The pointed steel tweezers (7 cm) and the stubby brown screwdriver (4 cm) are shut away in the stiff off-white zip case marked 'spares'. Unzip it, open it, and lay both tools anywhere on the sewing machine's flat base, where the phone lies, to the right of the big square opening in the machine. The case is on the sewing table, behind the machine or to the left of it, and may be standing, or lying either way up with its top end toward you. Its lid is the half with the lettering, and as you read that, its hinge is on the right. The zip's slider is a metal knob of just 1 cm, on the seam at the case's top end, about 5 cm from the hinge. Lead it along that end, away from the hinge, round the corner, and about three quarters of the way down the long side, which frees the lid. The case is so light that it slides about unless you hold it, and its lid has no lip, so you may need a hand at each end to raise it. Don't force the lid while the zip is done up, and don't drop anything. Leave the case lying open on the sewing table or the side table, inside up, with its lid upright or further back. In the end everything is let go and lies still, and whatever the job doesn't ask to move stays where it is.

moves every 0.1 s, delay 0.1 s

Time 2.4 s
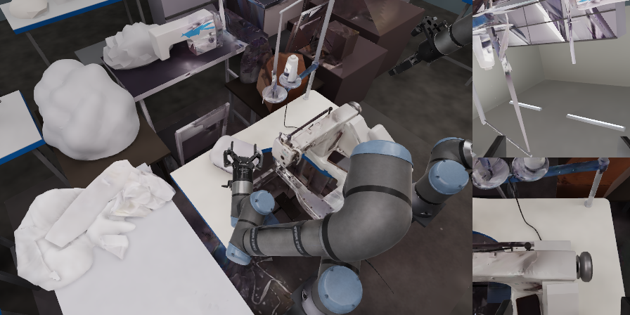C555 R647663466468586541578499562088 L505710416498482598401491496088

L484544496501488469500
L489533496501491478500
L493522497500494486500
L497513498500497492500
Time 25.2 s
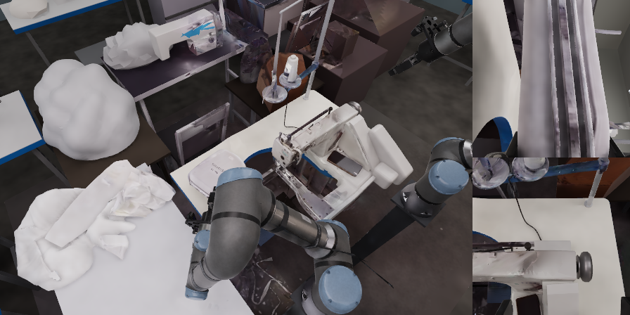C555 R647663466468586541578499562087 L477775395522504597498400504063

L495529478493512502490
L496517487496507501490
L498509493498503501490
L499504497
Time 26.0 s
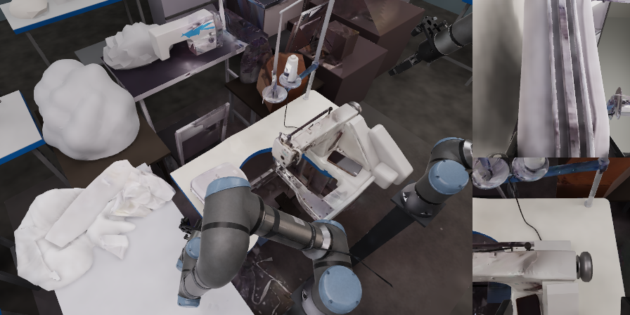C555 R647663466468586541578499562087 L475782390532510594500401511063

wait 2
L500500500
L500501500
L500502500
L500503500
L500504500
L500503500
L500504500
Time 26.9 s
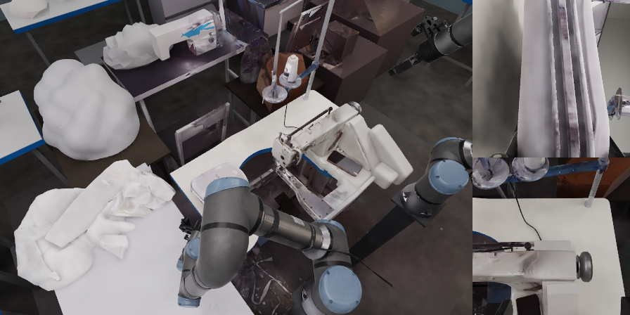C555 R647663466468586541578499562087 L475783390532510594500401511063

L500504500
L500504500
L500504500
L500504500
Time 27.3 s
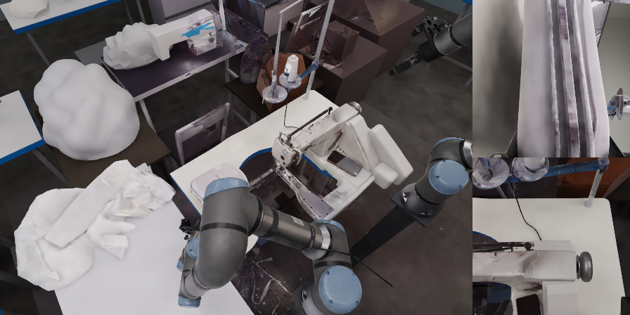C555 R647663466468586541578499562087 L476784390532510594500401511063

L500503500
L500502500
hold
hold
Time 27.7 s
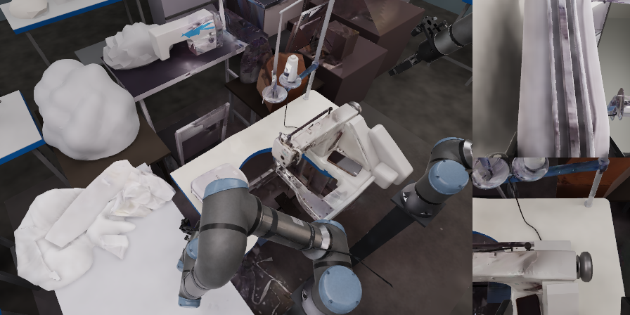C555 R647663466468586541578499562087 L475784390532510594500401511063

hold
L500501499500501500514
L499500498500501500507
L499500496500501500519
L499500495500500500519
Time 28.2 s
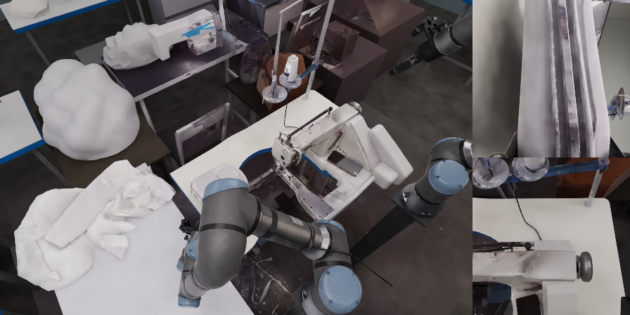C555 R647663466468586541578499562087 L475784390532510594501401511063

L497500490500500500519
L495500486500500500508
L495500487500500499506
L500500500
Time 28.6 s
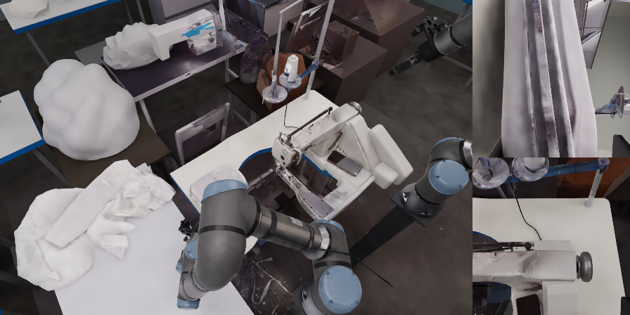C555 R647663466468586541578499562087 L475784388533510594501401510082

L500500500
L501500502
L501500502
L501500502
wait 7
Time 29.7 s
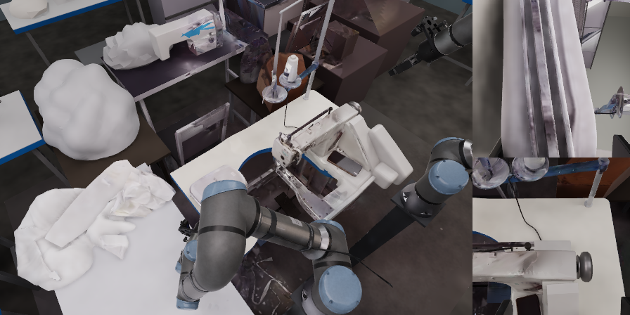C555 R647663466468586541578499562087 L475784388533510594500401511082

L500500499496500502500
L499501497491500504500
L499502494487500506500
L497503491484500506500
L496504489483499507500
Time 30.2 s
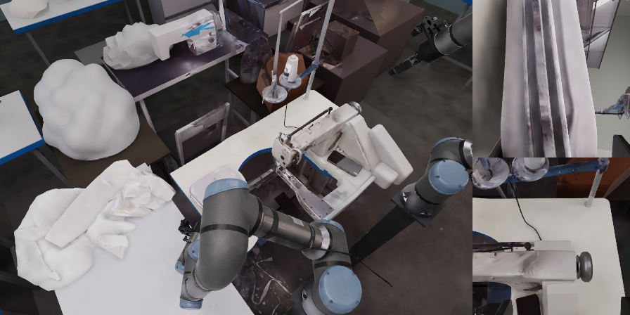C555 R647663466468586541578499562087 L475785387533518593503402518082

L494505487482499507500
L493505484484499506500
L492505483486499505500
L493504484489499504500
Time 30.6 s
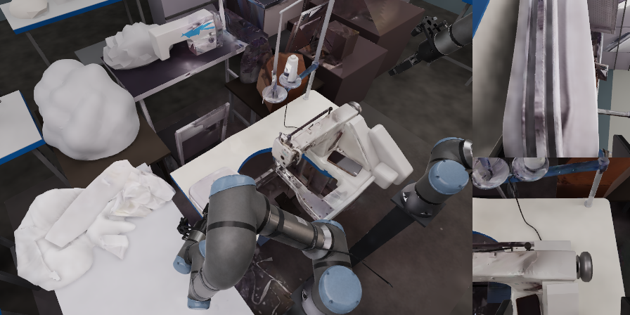C555 R647663466468586541578499562087 L474787384531532589508405531082

L493503484492500503500
L494502485494500502500
L494501485495500502500
L494500486496500502500
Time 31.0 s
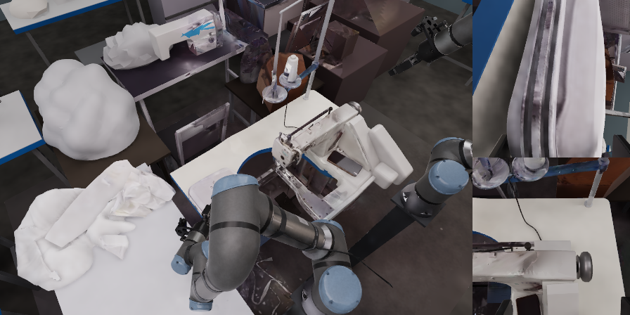C555 R647663466468586541578499562087 L473788381531539587510408538082

L495499487495500502500
L495498488495499502500
L496498489495499502500
L496497490495499502500
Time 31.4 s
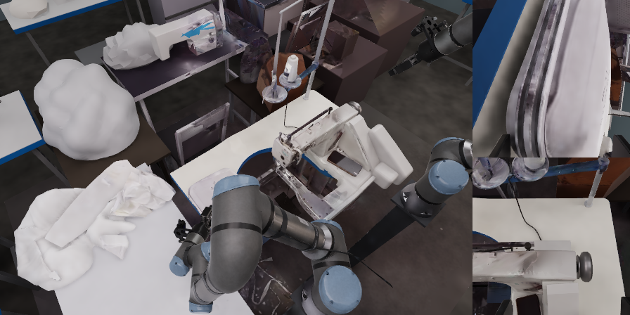C555 R647663466468586541578499562087 L472788378530543585511410541082

L497497491496500502500
L497497492496500501500
L497497494497500501500
L496495491494500502500
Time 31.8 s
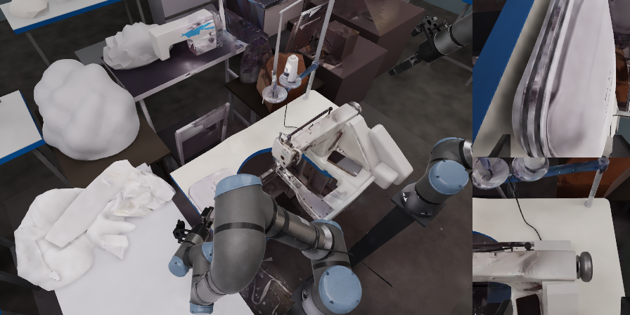C555 R647663466468586541578499562087 L471788376529546584512411544082

L495492488491500504500
L495491488491500504500
L496493490492500503500
L497495493495499502500
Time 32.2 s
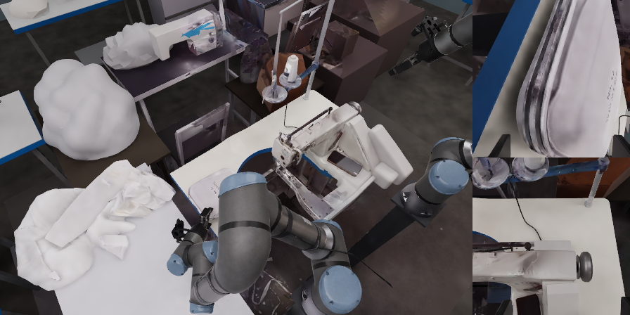C555 R647663466468586541578499562087 L470787373528552581514415550082

L499496496
L499497498
L500498499
L499498499
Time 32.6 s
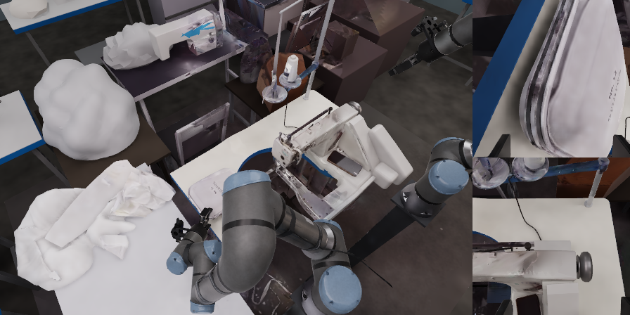C555 R647663466468586541578499562087 L470786373527554580515416552082

hold
hold
hold
hold
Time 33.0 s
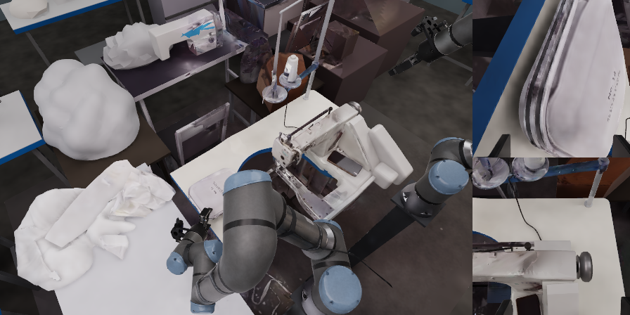C555 R647663466468586541578499562087 L469786372527554580515416552082

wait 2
L496499497502507504495
L492498494504513509495
L487498491505519513490
L484498490506522516490
L482499491507524518487
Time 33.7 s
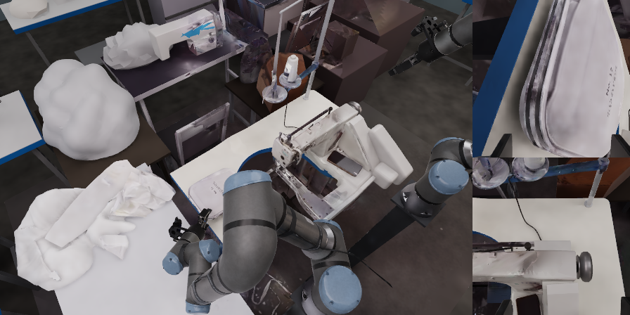C555 R647663466468586541578499562087 L467785371531554578527416548077

L481499494507525518489
L482500498507525519488
L483502502507526519490
L484503506508526519489
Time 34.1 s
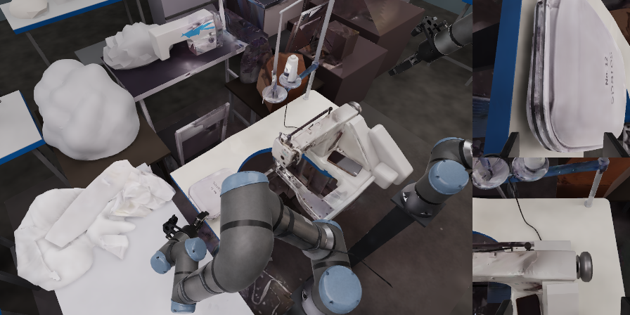C555 R647663466468586541578499562087 L463784369538556574548420535066

L484505510508526519492
L484506513508526518490
L484506515507526518491
L488505512505520514494
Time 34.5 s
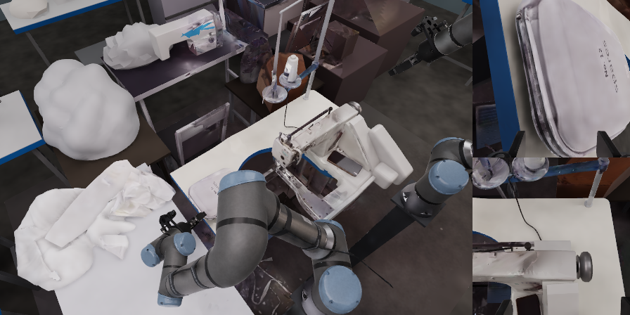C555 R647663466468586541578499562087 L459785372545558568566427518058

L488506513505520514491
L488506514506520514493
L491506512505516512500
L489506513505518513492
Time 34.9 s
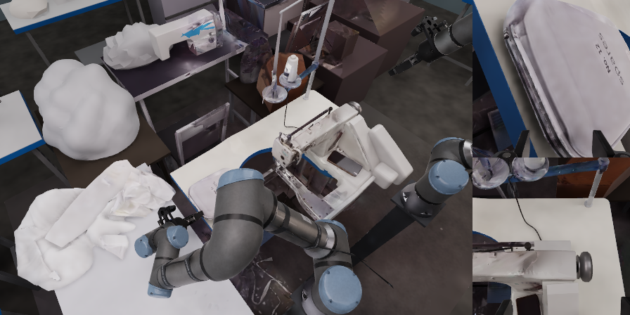C555 R647663466468586541578499562087 L456786374549560563576436503052

L488506514505519514494
L491505511504516511500
L489506512505517512492
L489506513505519513494
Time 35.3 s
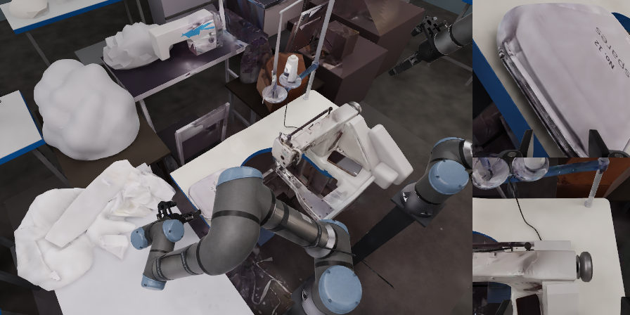C555 R647663466468586541578499562087 L453787377551563559582444489046

L491506511505515511500
L489506513505517513492
L488507514505519514493
L490506512504516511500
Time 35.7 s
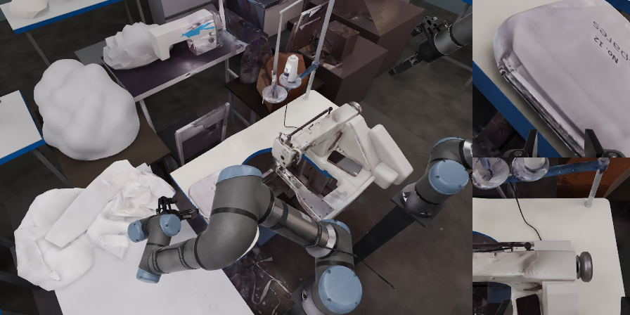C555 R647663466468586541578499562087 L450788380552566554585454476042

L489506513505518513492
L488506513505519514493
L491505511505516511500
L490506512505518513492
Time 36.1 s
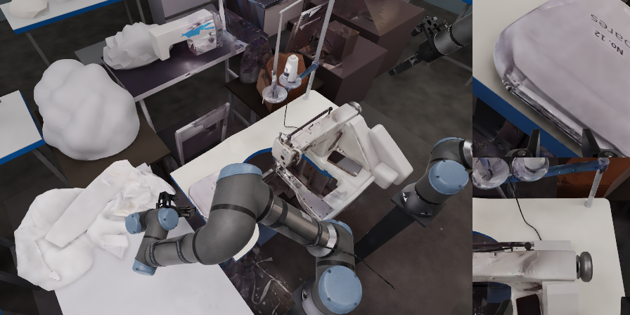C555 R647663466468586541578499562087 L447789383552570549585464461036

L489507513505519513494
L491506511504516511500
L490506512504516511493
L490506512504515511495
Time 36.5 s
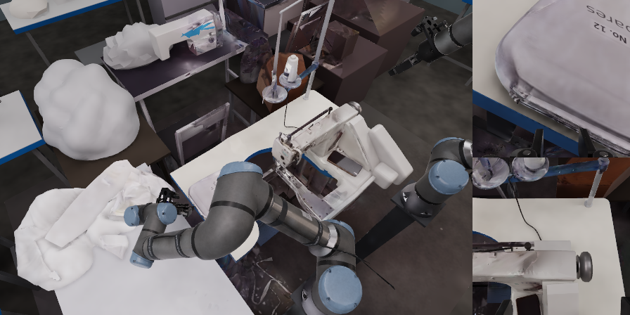C555 R647663466468586541578499562087 L445790385551574544582475448030

L490506512505515511500
L493506510504512509500
L493506510503511508500
L494506510503510507500
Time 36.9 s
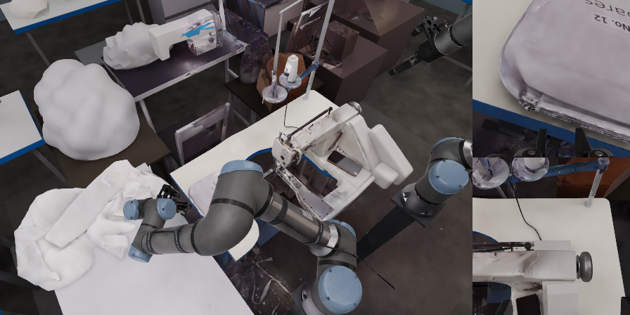C555 R647663466468586541578499562087 L443791388550576541577483439027

L494506510502509507500
L494506510502509506500
L495505509502508506500
L495505508502507505500
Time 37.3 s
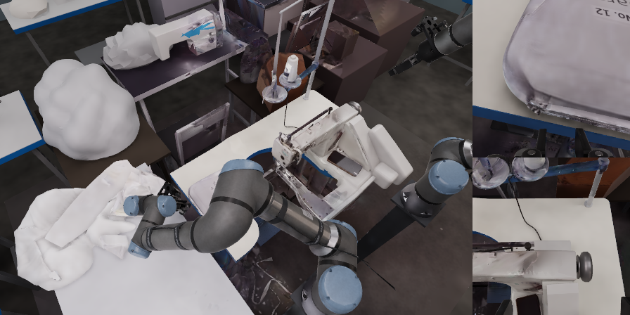C555 R647663466468586541578499562087 L441792390548578539573489433027

L496505507502506505500
L496505507502506504500
L496504507502506504500
L497504506501505504500
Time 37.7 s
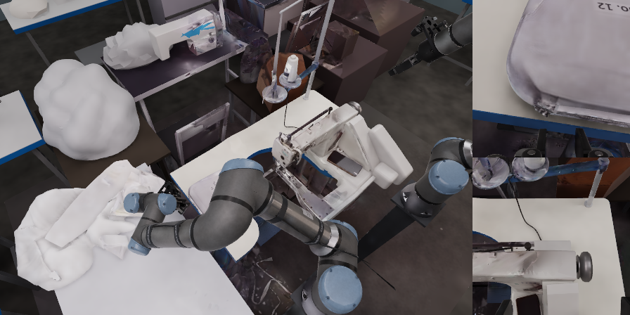C555 R647663466468586541578499562087 L440793391547580538570493429027

L497504506501505503500
L498504505501504503500
L498504505501504503500
L498504505501504502500
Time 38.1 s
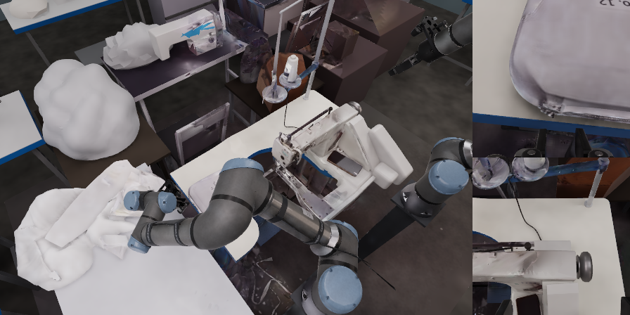C555 R647663466468586541578499562087 L439793392546581537567495426027

L498504505501504502500
L498504504501504502500
L499503504501503502500
L499503504501503502500
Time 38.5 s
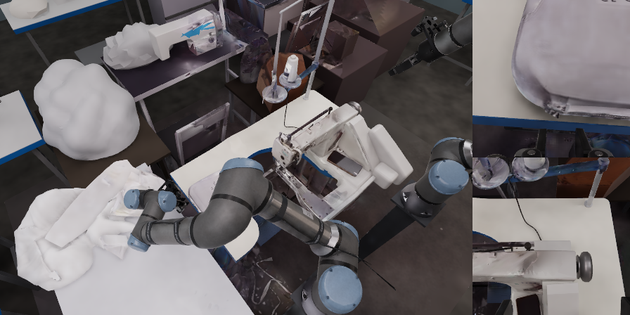C555 R647663466468586541578499562087 L438794393546581536565497424027

L499503504501503502500
L498504504501503502500
L498504504501503503500
L498504504501503502500
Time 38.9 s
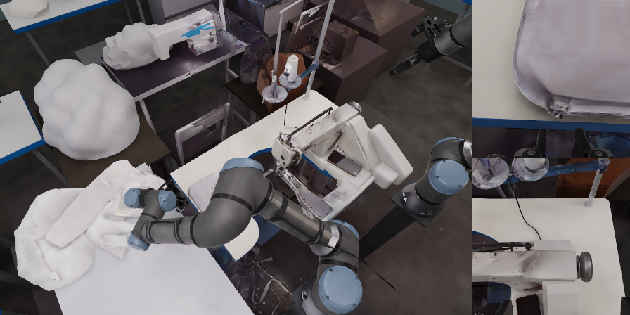C555 R647663466468586541578499562087 L438794394545582536564499423027

L499503503500503502500
L500503503
L500502502
L501502502
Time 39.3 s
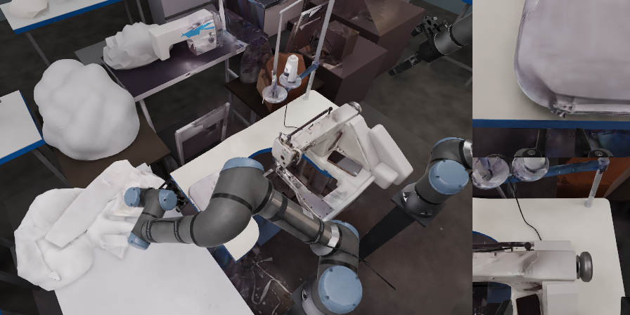C555 R647663466468586541578499562087 L438794395545582535562500422027

L501502501
hold
hold
hold
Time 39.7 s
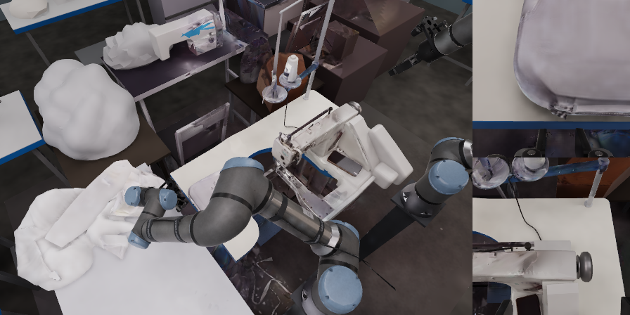C555 R647663466468586541578499562087 L438795395545582535561500421027

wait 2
R495500500500499499500
R479501501499495498500
R454502501498489495500
R424505500496482492500
R392510496494475490500
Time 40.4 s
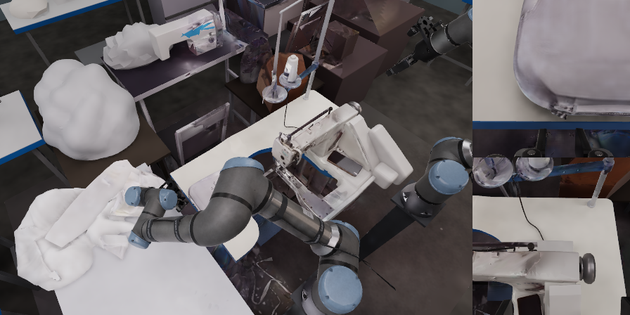C555 R641663466469587538575498567087 L438795395545582535561500421027

R363519488493469487500
R387517488495474489500
R370527478494471488500
R404522481496478491500
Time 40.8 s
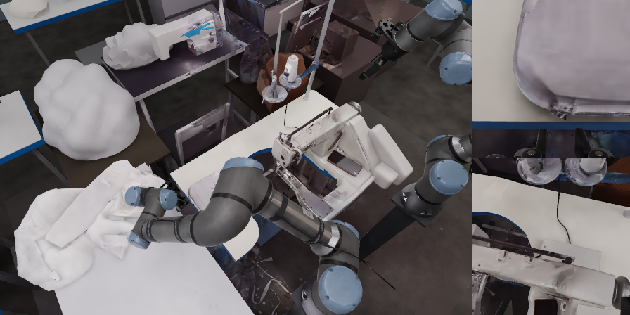C555 R612667464470592526557495582087 L438795395545582535562500421027

R382533468495473489500
R362547452494468487500
R386541458495474490500
R371555442495470488500
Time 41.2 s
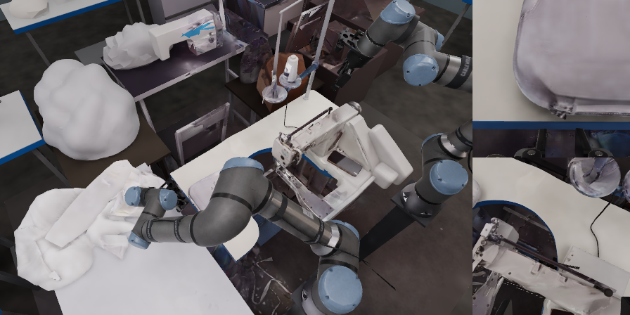C555 R584675456474595516536494593087 L438795395545582535562500421027

R406543454496478491500
R394556439496474490500
R422543452497481492500
R411556437496477491500
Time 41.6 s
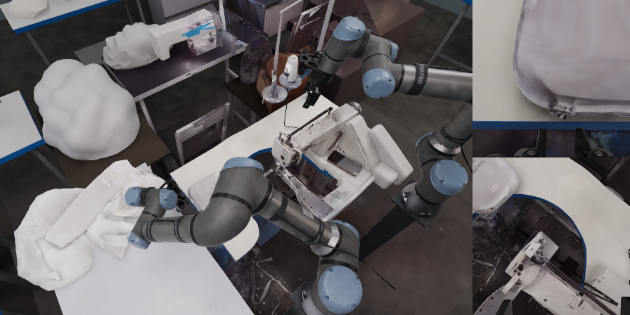C555 R559687443480598508516495599087 L438795395545582535562500421027

R408566426496475490500
R426555438497480492500
R429559434497480492500
R440554439497482493500
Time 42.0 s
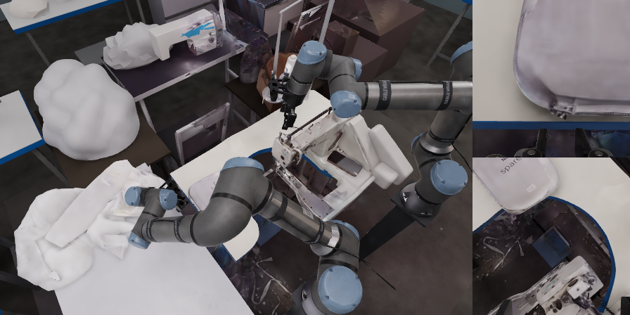C555 R539701428486599502498498600087 L438795395545582535562500421027

R452545449498485494500
R467533463498489496500
R480520477499493497500
R489511487499497499500
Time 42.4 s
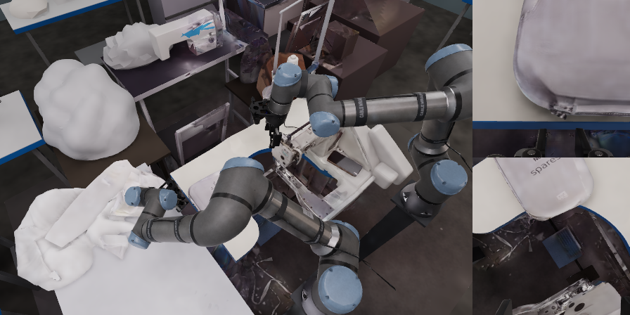C555 R529711416491600499486500599087 L438795395545582535562500421027

R494505493
R497503497
R498501498
hold
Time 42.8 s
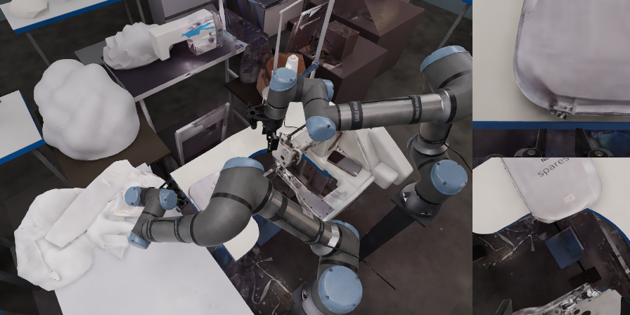C555 R528712415491600499485500599087 L438795395545582535562500421027

hold
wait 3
R495503500500499499500
R480514499501496499500
R458531498501492498500
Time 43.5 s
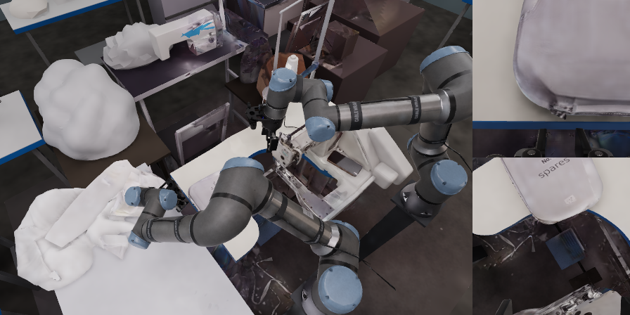C555 R527713415491600498485500599087 L438795395545582535562500421027

R434554496502487497500
R413578494502483497500
R400602492502479496500
R420586493502483497500
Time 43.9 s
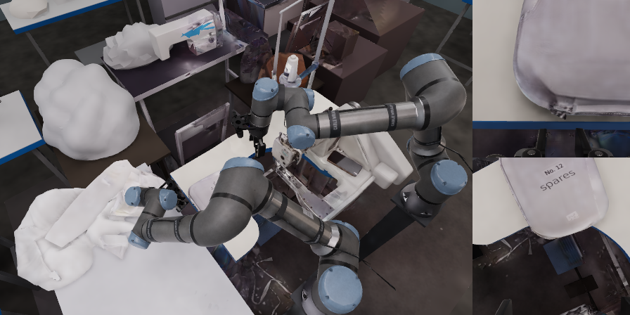C555 R510726413494600499474500597087 L438795395545582535562500421027

R420601492502481496500
R425614491501481496500
R442593492501485497500
R445604491501484497500
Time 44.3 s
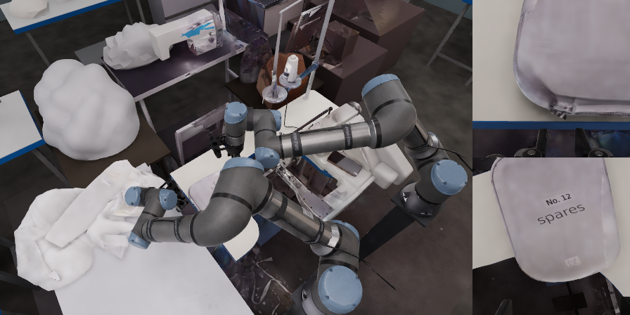C555 R491751411497600499460499592087 L438795395545582535562500421027

R452605491501484497500
R459602492501485497500
R469585493501487498500
R480560496501491498500
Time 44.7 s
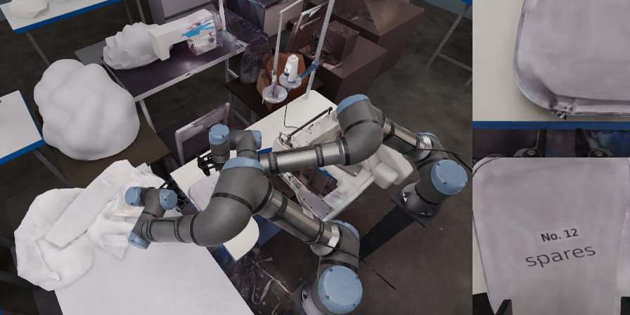C555 R479774409499600500449500586087 L438795395545582535562500421027

R489536498500495499500
R495520499
R498510500
R499505500
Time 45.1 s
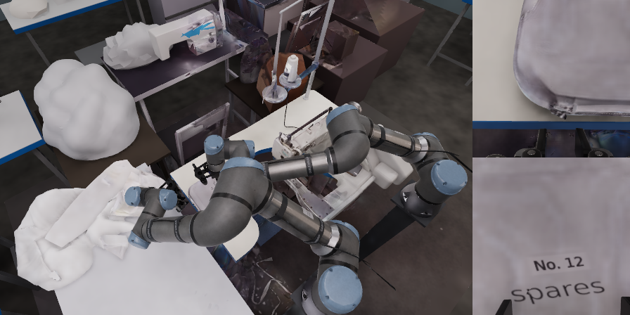C555 R477783408500600500445500584087 L438795395545582535562500421027

R500502500
hold
hold
hold
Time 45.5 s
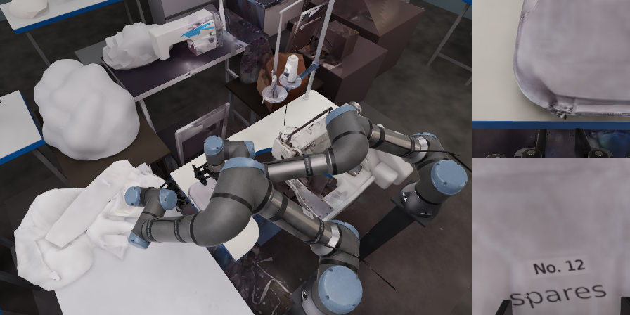C555 R477784408500600500445500583087 L438795395545582535562500421027

hold
R500501501
R500502500
R500503500
R500504500
R500505500
R500505500
R501505500
R501505500
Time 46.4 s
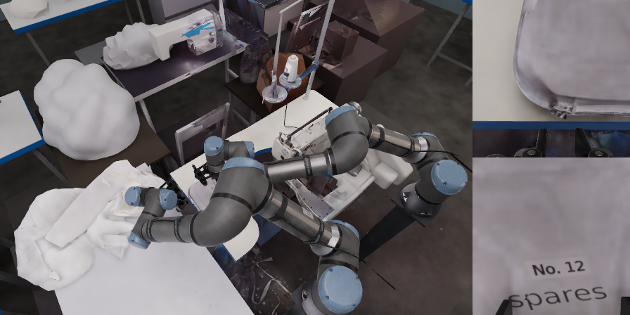C555 R476784408500600500445500583087 L438795395545582535562500421027

R501505500
R501506500
R500506500
R500506500
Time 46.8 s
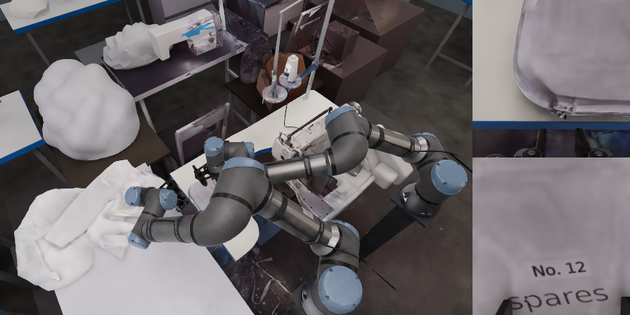C555 R477785408500600500445500583087 L438795395545582535562500421027

R500505500
R500503500
hold
hold
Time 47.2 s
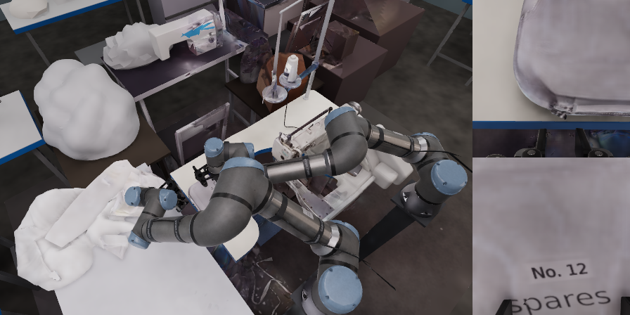C555 R477787408500600500445500583087 L438795395545582535562500421027

hold
hold
R500501500
R500502500
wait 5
R501502500
R501503500
R500502500
hold
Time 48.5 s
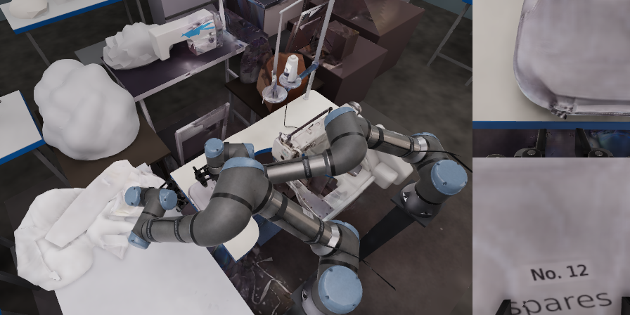C555 R477787408500600500445500583087 L438795395545582535562500421027

hold
hold
hold
R500501500
R500502500
R500502500
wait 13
R501502500
R501503500
R501503500
R501504500
R501503500
R501503500
R501503500
R501503500
R501503500
R501503500
R501503500
R501503500
R502503500
R502503500
R502503500
R502503500
R502503500 L502500503
R502503500 L504501506501499500500
R502503500 L505501508
R502503500 L507501510
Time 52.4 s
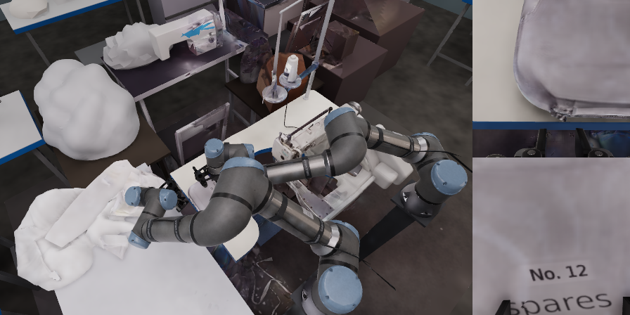C555 R476788408500600500445500583088 L438795396545582535562500421027

R502503500 L506500508500499499495
R502503500 L504500506500500499495
R502503500 L502499504500500499495
R502503500 L501499502
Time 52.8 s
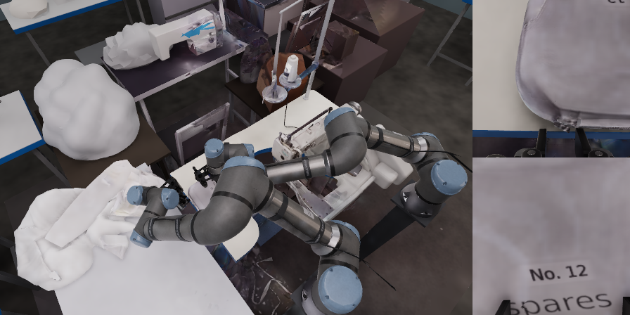C555 R476788408500600500445500583088 L439795397545582536562500422025

R502503500
R502503500
R502503500
R502503500
